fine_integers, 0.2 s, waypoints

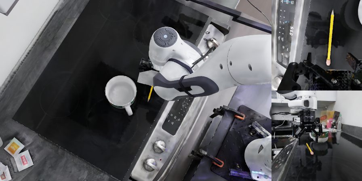R 508 -87 43, -1 1 -100, 97 23 -1, 88. Camera 411 268 1152, 12 -22 -97, -88 -48 0
50798,-8724,4284,-19444,-24483,12,8800

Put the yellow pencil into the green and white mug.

51125,-8918,4222,-19658,-24506,74,8800
